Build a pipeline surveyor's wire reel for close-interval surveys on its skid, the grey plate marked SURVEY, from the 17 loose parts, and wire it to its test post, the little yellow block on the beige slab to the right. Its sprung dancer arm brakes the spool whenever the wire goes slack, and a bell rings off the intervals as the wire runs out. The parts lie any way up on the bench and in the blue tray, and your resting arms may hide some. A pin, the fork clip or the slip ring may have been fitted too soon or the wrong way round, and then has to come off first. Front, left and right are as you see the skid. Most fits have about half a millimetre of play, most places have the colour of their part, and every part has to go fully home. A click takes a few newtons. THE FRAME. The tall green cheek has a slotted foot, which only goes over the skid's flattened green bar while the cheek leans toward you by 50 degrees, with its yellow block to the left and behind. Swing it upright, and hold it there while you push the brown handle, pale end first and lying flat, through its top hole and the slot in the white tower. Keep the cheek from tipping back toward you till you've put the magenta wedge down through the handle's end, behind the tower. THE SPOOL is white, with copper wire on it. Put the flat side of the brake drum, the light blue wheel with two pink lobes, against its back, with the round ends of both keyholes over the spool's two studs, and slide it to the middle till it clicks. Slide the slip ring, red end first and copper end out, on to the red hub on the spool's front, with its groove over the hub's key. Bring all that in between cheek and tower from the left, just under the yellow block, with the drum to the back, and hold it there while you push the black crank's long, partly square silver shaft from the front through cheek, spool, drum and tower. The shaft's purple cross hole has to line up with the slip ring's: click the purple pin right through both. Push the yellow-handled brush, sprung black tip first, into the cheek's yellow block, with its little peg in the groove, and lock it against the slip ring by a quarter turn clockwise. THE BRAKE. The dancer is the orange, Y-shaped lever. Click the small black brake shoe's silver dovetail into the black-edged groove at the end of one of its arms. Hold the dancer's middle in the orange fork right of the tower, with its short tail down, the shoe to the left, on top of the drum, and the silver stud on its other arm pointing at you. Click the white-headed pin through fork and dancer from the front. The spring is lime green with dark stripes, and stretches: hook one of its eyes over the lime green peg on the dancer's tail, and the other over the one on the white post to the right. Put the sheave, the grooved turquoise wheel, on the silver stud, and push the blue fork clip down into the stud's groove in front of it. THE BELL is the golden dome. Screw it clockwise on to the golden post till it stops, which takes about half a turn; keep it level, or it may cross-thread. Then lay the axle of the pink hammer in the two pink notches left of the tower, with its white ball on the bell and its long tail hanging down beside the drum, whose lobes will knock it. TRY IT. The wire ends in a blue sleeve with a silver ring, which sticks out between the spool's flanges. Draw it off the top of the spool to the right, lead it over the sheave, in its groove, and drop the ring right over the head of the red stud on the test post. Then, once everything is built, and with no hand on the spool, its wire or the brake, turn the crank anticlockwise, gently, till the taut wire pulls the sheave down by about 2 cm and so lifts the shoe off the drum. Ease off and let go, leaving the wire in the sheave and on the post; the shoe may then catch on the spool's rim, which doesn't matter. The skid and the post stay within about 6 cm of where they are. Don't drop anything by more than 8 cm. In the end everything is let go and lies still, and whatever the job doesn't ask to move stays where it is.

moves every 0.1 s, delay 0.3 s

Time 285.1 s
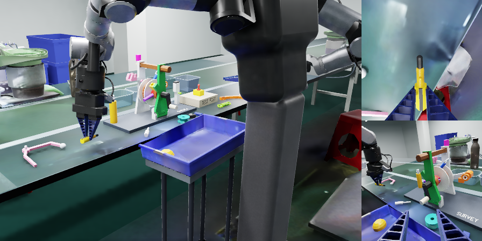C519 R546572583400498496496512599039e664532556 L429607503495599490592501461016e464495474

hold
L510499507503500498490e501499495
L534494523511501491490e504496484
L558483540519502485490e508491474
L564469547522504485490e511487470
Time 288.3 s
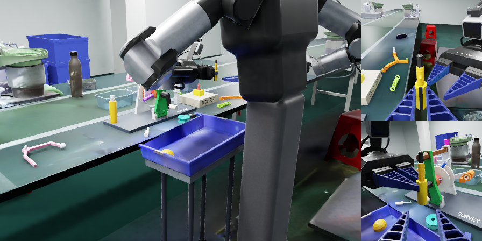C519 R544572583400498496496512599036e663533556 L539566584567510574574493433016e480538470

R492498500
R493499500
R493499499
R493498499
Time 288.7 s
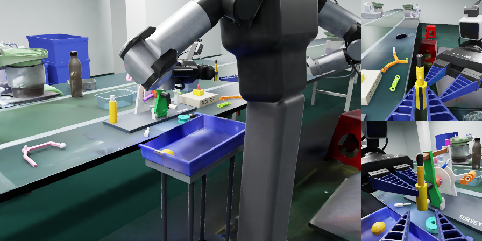C519 R541572583400498496496512599036e662535558 L539566584567510574574493433016e480538470

R494498500
R495498500
R495499500
R495499499
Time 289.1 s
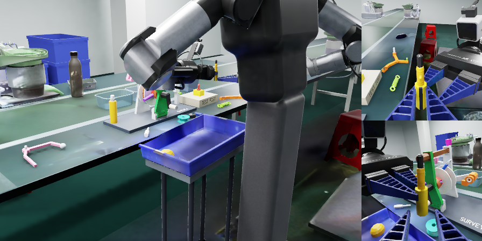C519 R539572583400498496496512599036e661536559 L539566584567510574574493433016e480538470

R496499500
R496499500
R496499500
R497498499
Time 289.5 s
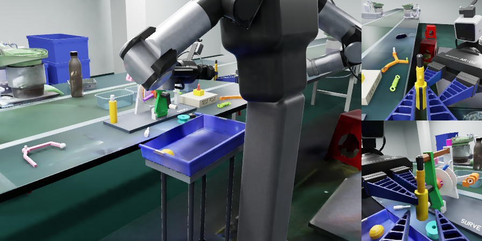C519 R537572583400498496496512599036e661537560 L539566584567510574574493433016e480538470

R497498500
R497499500
R497499500
R496499499
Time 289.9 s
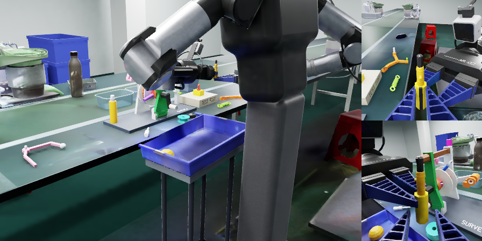C519 R536572583400498496496512599036e660538560 L539566584567510574574493433016e480538470

R496499499
R496499500
R496499500
R498499500
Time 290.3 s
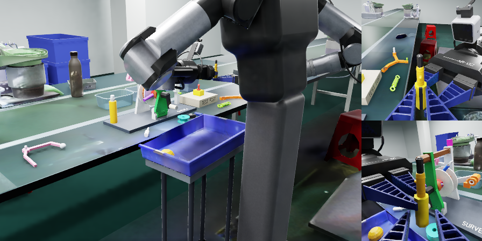C519 R534572582400498496496512599036e660539561 L539566584567510574574493433016e480538470

R499499500500500500465
R500499500500500500465
R500499500501500500480
R500499500501500500486
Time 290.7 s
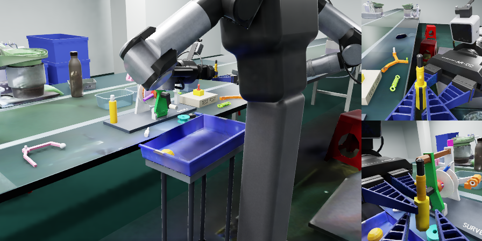C519 R533572583400498496496512599021e659539561 L539566584567510574574493433016e480538470

R500499500500500500486
R500499500500500500486
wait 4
L501500500500500500516
L500500500500500500516
L500500500500500500513
hold
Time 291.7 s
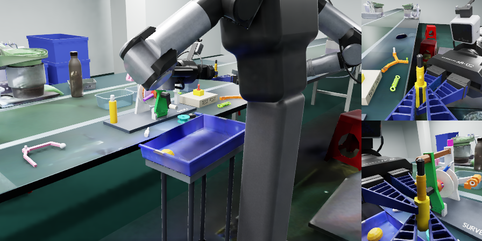C519 R533571582400498496496512599016e660539561 L539566584567510574574493433017e480538470

hold
hold
hold
L497499497
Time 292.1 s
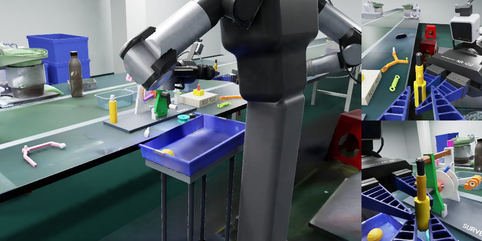C519 R533571582400498496496512599016e660539561 L539566584567510573574493433031e480537469

L493499493
L492498492
L493498493
L494498494
L495499494
L496499496
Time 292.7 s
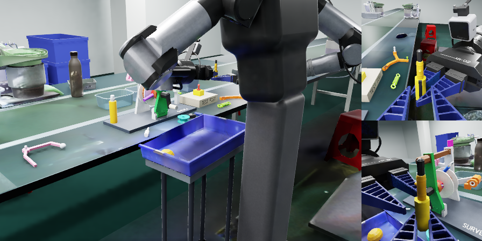C519 R533571582400498496496512599016e660539561 L536566581567511574574493433031e480537467

L496499496
L496499496
L496499496
L496499497
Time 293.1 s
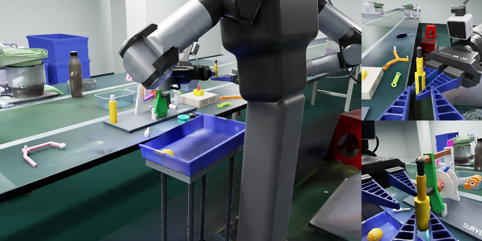C519 R533571582400498496496512599016e660539561 L535565579567510574574493433031e481536465

L496499497
L497499497
L497499497
L497499497
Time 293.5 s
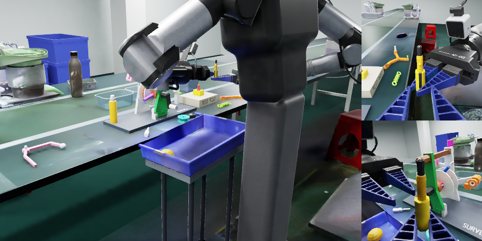C519 R533571582400498496496512599016e660539561 L533565578567510573574493433031e481535463

L497499498
L497499498
L497500498
L497500497
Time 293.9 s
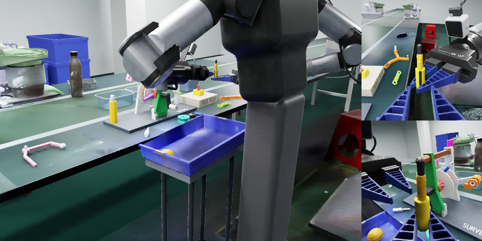C519 R533571582400498496496512599016e660539561 L532565577567510573574493433031e481534462

L497500497
L496499498
L497499498
L497500498
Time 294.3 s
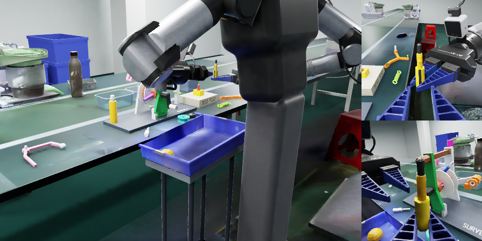C519 R533571582400498496496512599016e660539561 L531565576567510573574493433031e481534461

L498500498
hold
hold
hold
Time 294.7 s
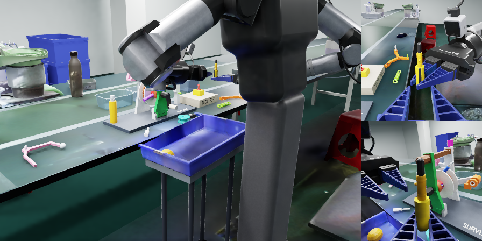C519 R533571582400498496496512599016e660539561 L531565575567510573574493433031e481533461

hold
L500500500499499498500e500500500
L502498499495498491500e502501499
L505496498490498482500e503503498
L507493497486497474500e505505498
L507492497483495467500e507505496
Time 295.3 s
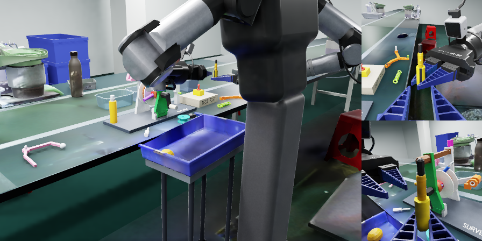C519 R533571582400498496496512599016e660539561 L530564575567509574575490434031e481533460

L506491496480494460500e508506494
L503491497478495455500e509506494
L499492498477495452500e510507494
L494493500476495449500e511507493
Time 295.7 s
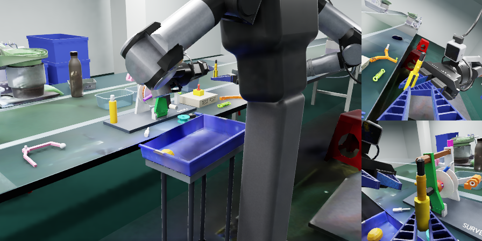C519 R533571582400498496496512599016e660539561 L532560574564498577564446446031e483535459

L490496500476495447500e511507493
L486500501478495447500e511506493
L483504501479495447500e511506493
L481509500481496449500e511505493
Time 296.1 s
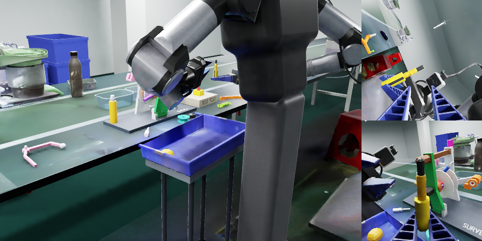C519 R533571582400498496496512599016e660539561 L530556574550484585509403476031e488538456

L480512499484496453500e511505494
L481515498487495457500e510504494
L483516497489495463500e509503495
L487516497491496469500e507503496
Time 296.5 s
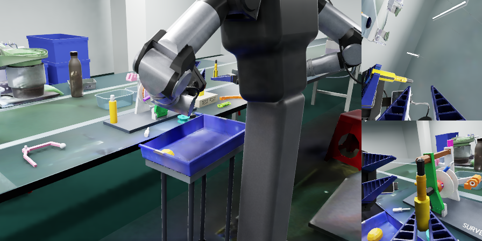C519 R533571582400498496496512599016e660539561 L521559574526480594431428503031e492540453

L490512498494497477500e505502497
L496507498497499487500e504501498
L499503499499499495500e502501499
hold
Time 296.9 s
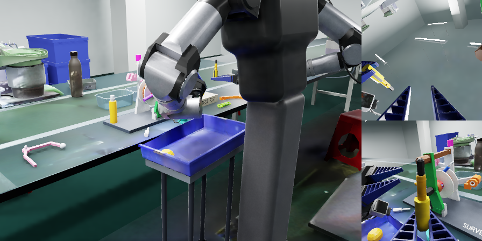C519 R533571582400498496496512599016e660539561 L514564573511483598406467505031e495541452

hold
hold
hold
R498499500496500501490e498503501
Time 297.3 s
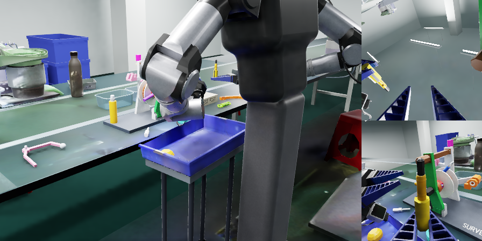C519 R533571582400498496496512599016e659540561 L514565573510484598405470505031e496541451

R491496500485500504490e493509504
R481492498471500508490e486517508
R473489497460499510490e480522511
R469488497453497511490e475525513
R468488497452495511490e472524514
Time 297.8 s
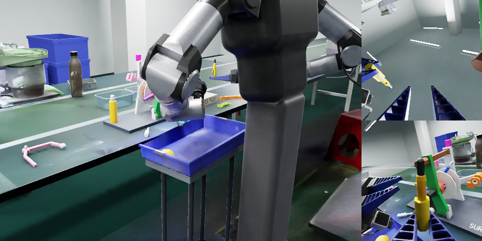C519 R531570583400493497495528596016e657542563 L514565573510484598404471505031e496541451

R469489496453493510490e471522514
R472491496459492509490e473518513
R477493496469493507490e478514511
R486497497481495503490e486508507
